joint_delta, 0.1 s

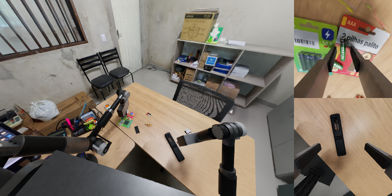R joints 118 -97 -107 -115 6 126 -4, 438 -144 174, 27 14 -95, 44 -90 -1, 82. L joints -115 -96 102 -81 0 106 -108, 631 356 18, 1 -1 -100, 100 7 1, 25. Torso joints 551. Base. Head 14 43. Camera 139 20 766, 71 18 -68, 24 -97 0

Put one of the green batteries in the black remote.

L500501503503500499498495 B500500500
